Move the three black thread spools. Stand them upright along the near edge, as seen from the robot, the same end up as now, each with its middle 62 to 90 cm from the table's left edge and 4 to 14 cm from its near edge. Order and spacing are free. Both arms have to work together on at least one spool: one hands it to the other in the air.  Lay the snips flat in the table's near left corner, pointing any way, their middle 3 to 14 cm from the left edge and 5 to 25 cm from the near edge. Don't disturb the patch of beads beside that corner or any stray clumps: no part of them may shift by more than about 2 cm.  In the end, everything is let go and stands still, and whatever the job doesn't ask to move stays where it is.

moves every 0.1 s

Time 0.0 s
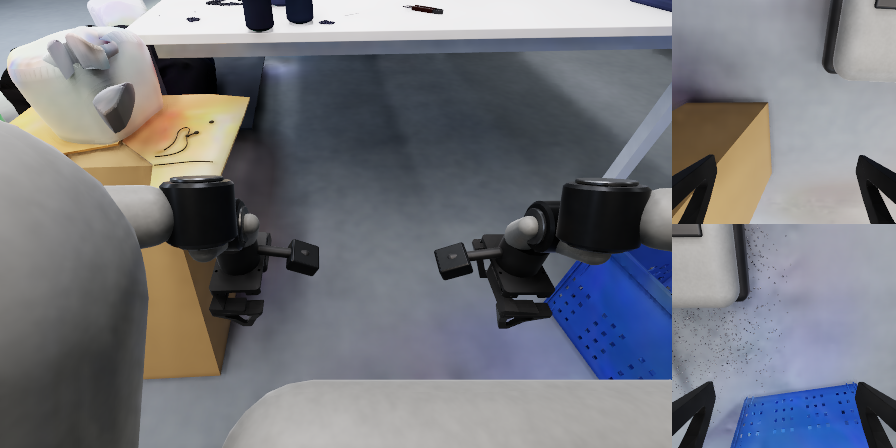C546 R561615321501600498500502600089e614526268 L464615321498600499505499400089e413525267

R500491500 L500491500 B500500501
R500482501 L500483498
R500470501 L501471498
R501464502 L501464499
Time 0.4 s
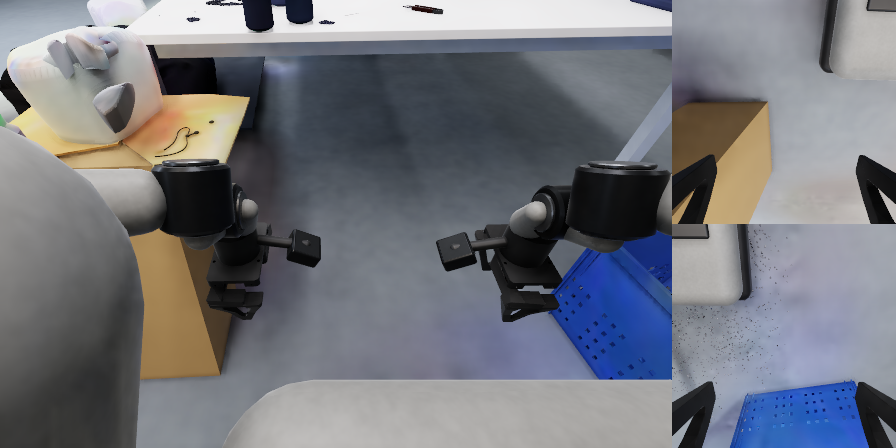C546 R560608321501600498499502600089e614522266 L465608321498600498504498400089e414522266

R502469502e495472490 L499470499e505473490
R501479500e494476492 L498479498e506476492
R502488504 L497490500
R499494506 L501496501
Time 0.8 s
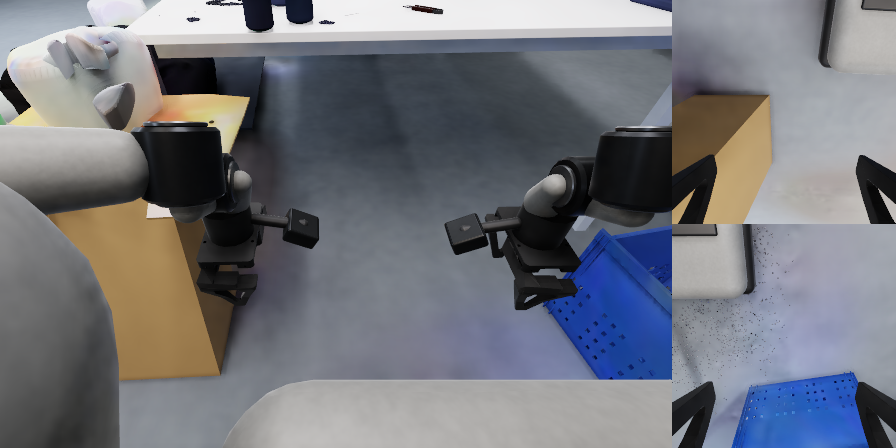C546 R561601320502600497500503600089e613515264 L465600321498600499505499400089e415515263

R499500502
hold
R499500502
R500500502
hold
R500493501e500493500 L500493499e500493499
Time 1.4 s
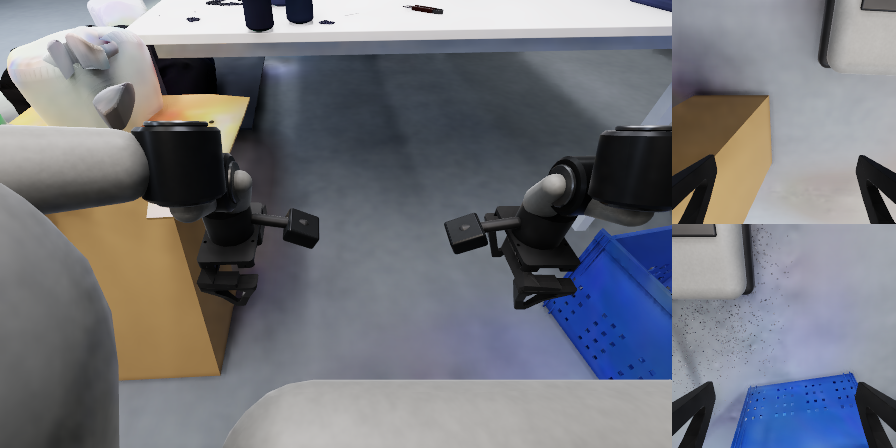C546 R561600320501600497500503600089e612514263 L465600321498600498505499400089e415514263

R500485501e500486500 L500486499e500486499
R500480502e501481501 L499481501e499481500
R501482501e502480503 L499481501e498480503
R501482500e504479506 L499482500e496479506
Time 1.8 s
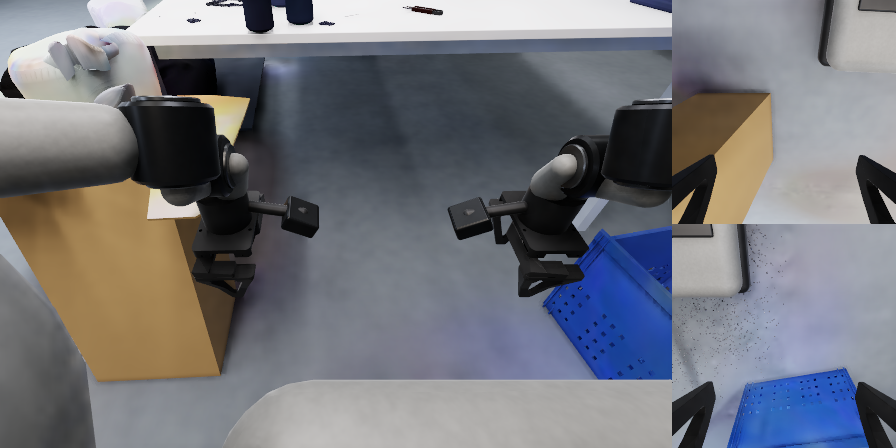C546 R561595321501600499500501600089e611511262 L465596321498600499505499400089e416511261

R500487499e505484507 L499486500e495483507
R500486498e504483506 L500485499e496483506
R500483499e504481506 L500483501e496481506
R500486500e504484507 L499486501e495485507
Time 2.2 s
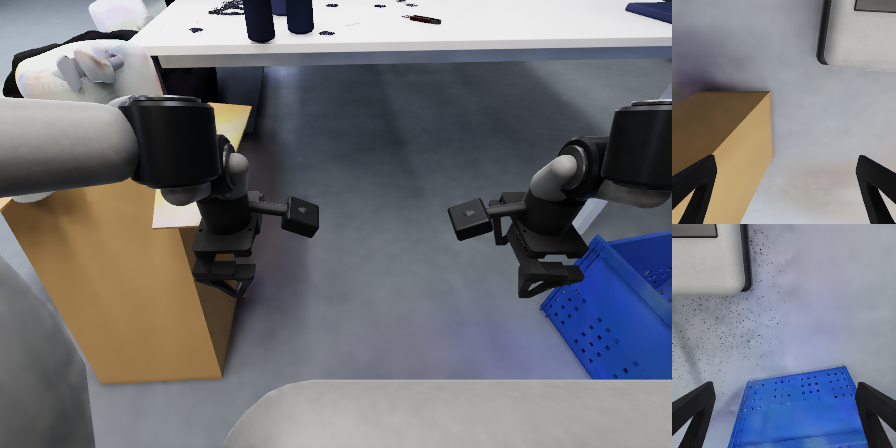C546 R561595321501600499500501600089e611510262 L465595321498600499505499400089e416510261

R500485498e505482507 L499486499e495482507
R500483498e505480507 L499484498e495480507
R500486499e504484507 L499486500e496483506
R500485500e505483507 L499485501e495483507
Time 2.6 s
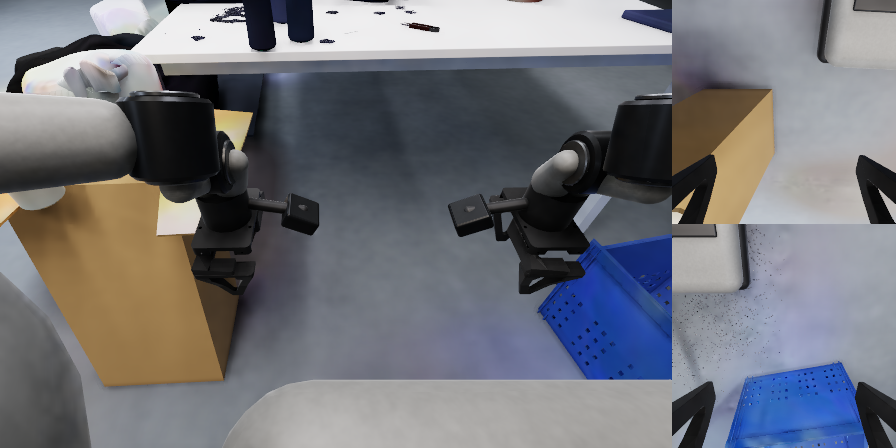C546 R561594322501600500500500600089e611510261 L465594321498600500505500400089e416510261

R500492497e506487508 L499492498e494488508
R500488496e505483508 L499487499e494483508
R500491498e505487507 L499490500e495487507
R501486499e505483507 L499485501e495483507
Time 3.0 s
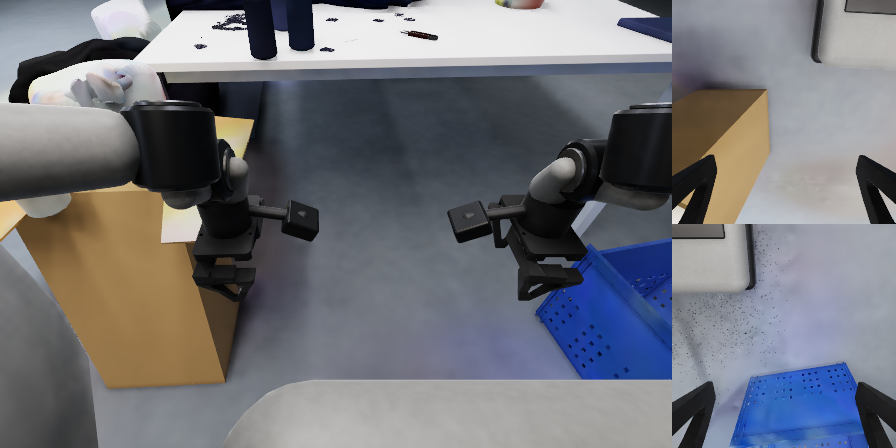C546 R561596321501600498500502600089e612511262 L465597320498600497505497400089e416511262

R500483500e504481506 L499482502e496480506
R500479499e504477506 L499478501e496476505
R500485499e504483506 L499484502e496483506
R500486498e505482507 L499485500e495483507
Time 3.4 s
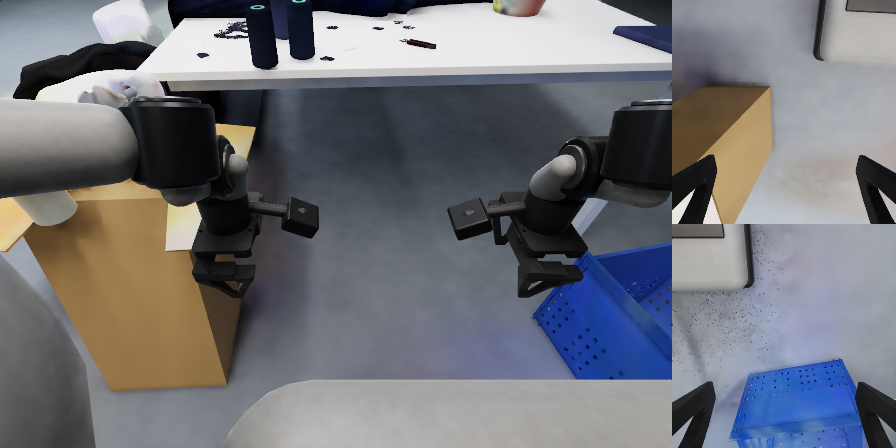C546 R561596321501600499500501600089e612511262 L465596321498600498505498400089e416510261

R500484498e505480507 L500484499e495481507
R500487498e504484506 L499486501e496484506
R500483499e504482505 L499482502e496482505
R500482499e503481504 L499481502e497481504
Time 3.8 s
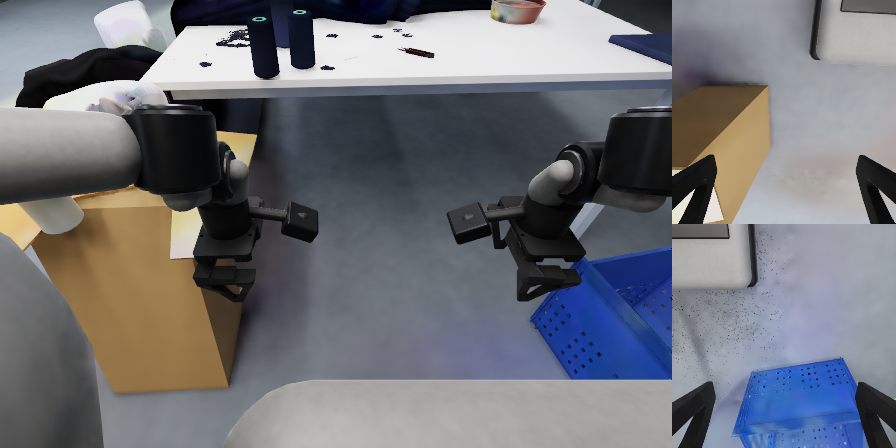C546 R561596321501600499500501600089e612511262 L465597321498600498505498400089e416511262

R500479500e504478505 L499478502e496478505
R500486499e504483506 L499485500e496483506
R501486499e505483507 L500486499e495483507
R501492498e506487508 L500492497e494487508
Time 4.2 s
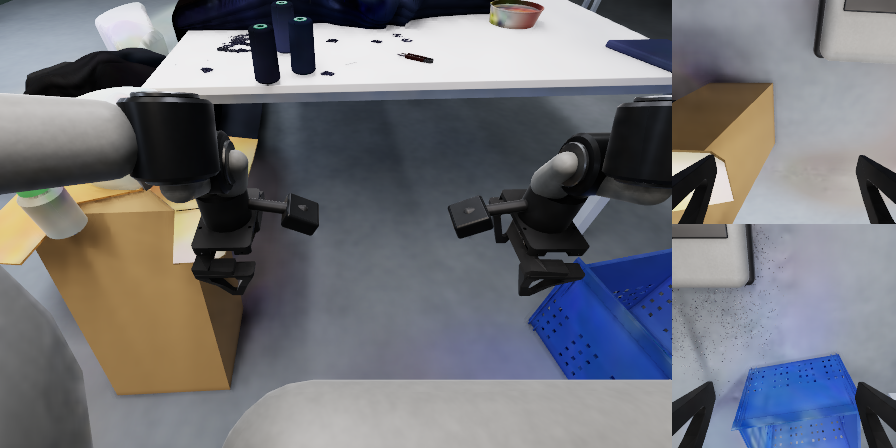C546 R561594322501600500500500600089e611510262 L465594322498600500505500400089e416510261

R500487497e505483508 L499487498e495483508
R500490498e505487507 L499490500e495487507
R501486499e505483507 L499486500e495483507
R500483499e504481506 L499483501e496480506
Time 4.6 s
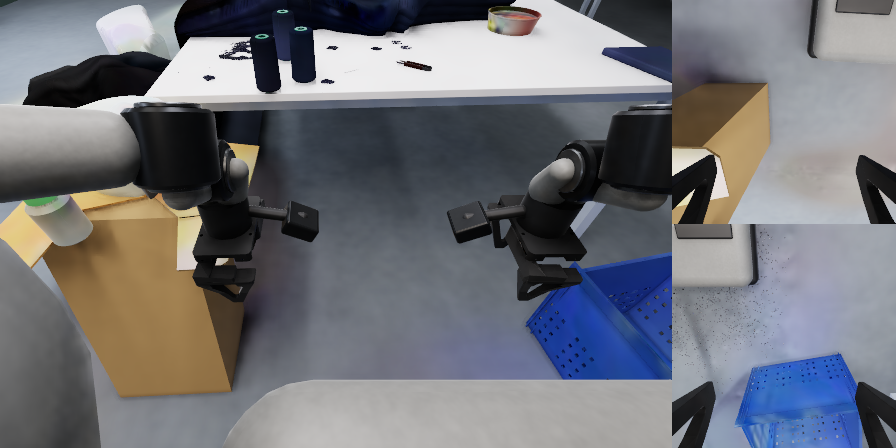C546 R561596321501600499500501600089e612511262 L465597320498600497505497400089e416511262

R500479499e504477506 L499478501e496477505
R501485500e504483506 L499484502e495483506
R500486498e505482507 L499486499e495483507
R500484498e505480507 L499483500e495480507
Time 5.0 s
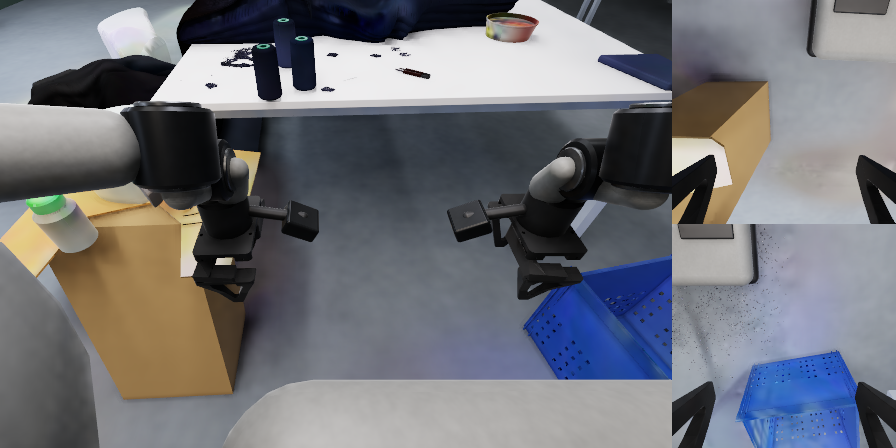C546 R561596321501600499500501600089e612511262 L465597320498600497505497400089e416511262

R500487498e504484506 L499485501e496483506
R500485500e505483506 L499484502e495483506
R500491498e505488508 L500492499e495488508
R500487498e505483507 L499487499e495483508
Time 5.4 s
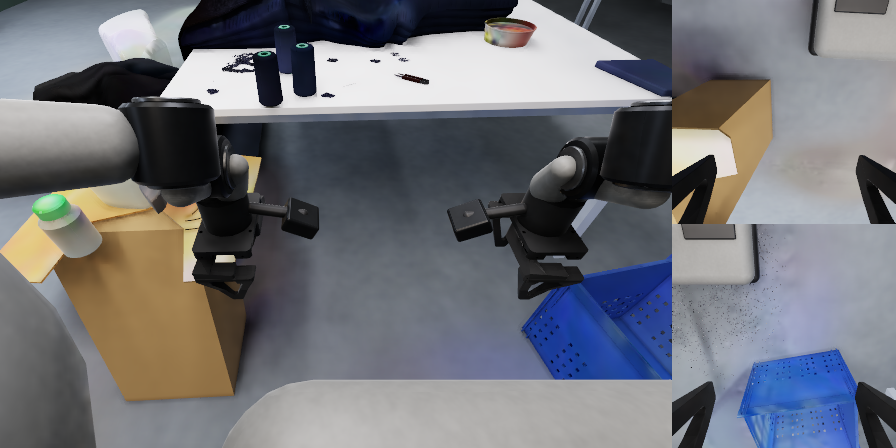C546 R561596321501600499500501600089e611511262 L465596320498600498505498400089e416510261

R501483499e505480507 L499483500e495480506
R501486499e504483506 L499486500e495483506
R500485500e505483507 L499484502e495483507
R500484496e505480507 L499483498e495480506
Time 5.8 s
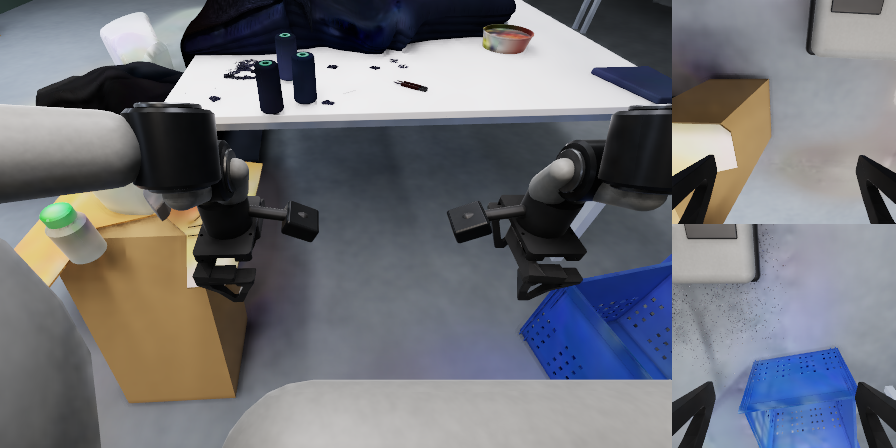C546 R561596321501600499500501600089e612511262 L465597320498600498505498400089e416511262

R500486500e504484506 L499485501e496484505
R501485498e504482506 L499485500e496482506
R500483498e504480506 L500483500e496480506
R500487500e505484507 L500486501e495484507
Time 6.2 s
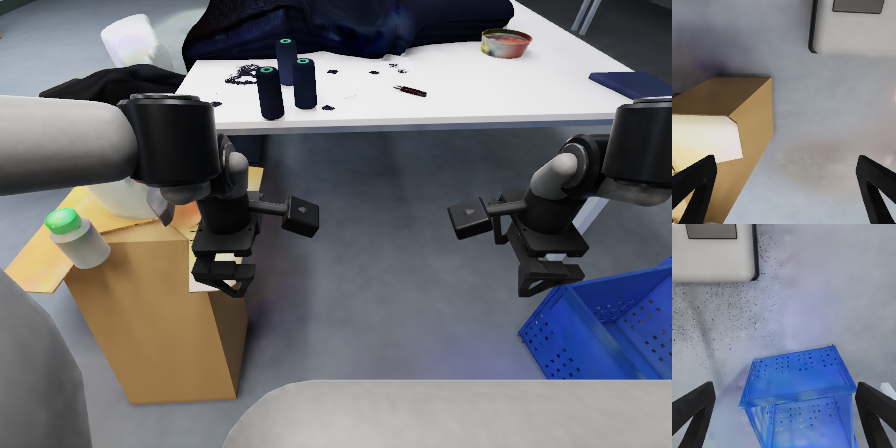C546 R561595321501600499500501600089e611510262 L465595321498600499505499400089e416510261

R501486499e505482508 L499485501e494482508
R501491499e505487508 L499490500e494487508
R501486499e505483507 L499485500e495483507
R501483500e505481507 L498482502e495480506
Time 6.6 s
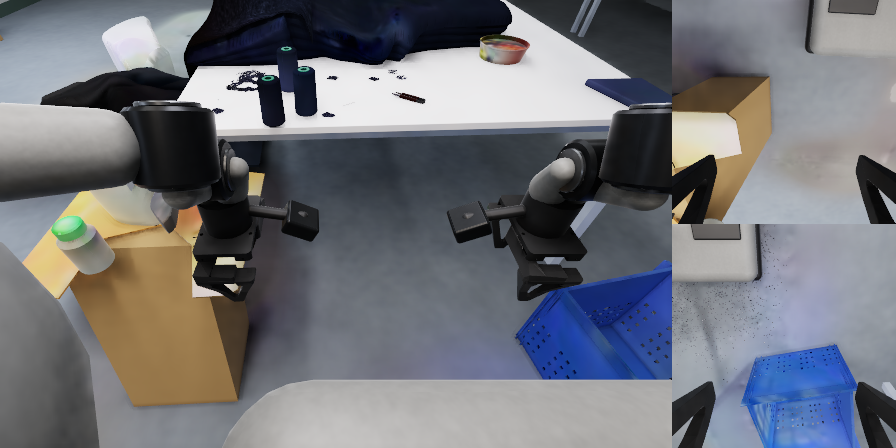C546 R561596321501600499500501600089e612511262 L465596320498600498505498400089e416511262

R501486499e504484506 L499485501e496483506
R501485500e505483506 L499484502e495483507
R500492497e505487508 L499492498e494488508
R500488497e505483508 L499487498e495483507
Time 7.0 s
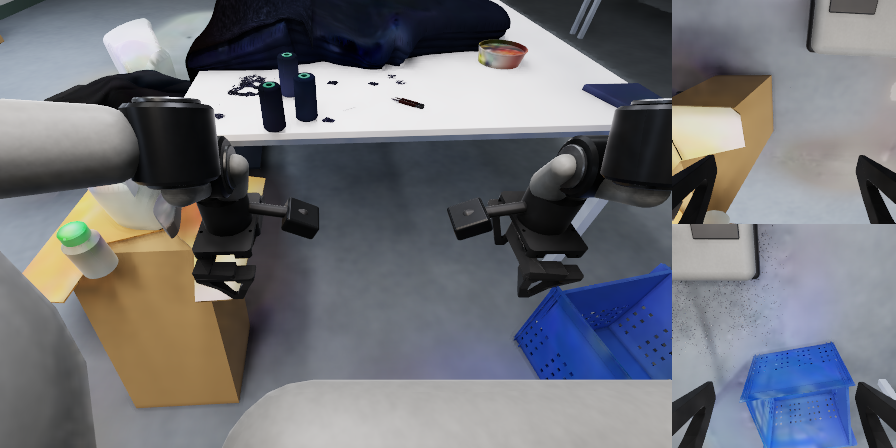C546 R561595321501600499500501600089e611510262 L465596321498600498505498400089e416510262

R501483498e505480507 L499483500e495480507
R500487498e505484506 L499485501e496483506
R500484499e504482505 L499483501e496482505
R500482499e503481505 L499482501e496481504
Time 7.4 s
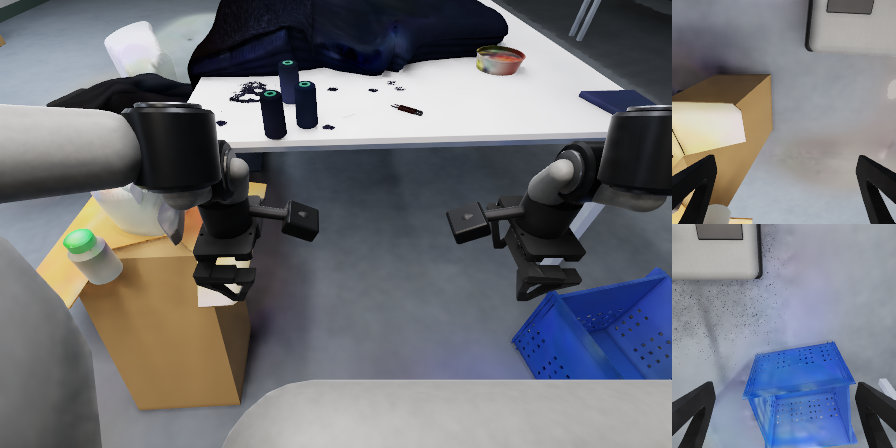C546 R561597321501600498500502600089e612511262 L465597321498600498505498400089e416511262

R501479500e504478505 L499479502e496478506
R501486499e504483506 L499485500e496482506
R501485498e504482505 L499484500e496482505
R501483498e504481505 L499482501e496481505
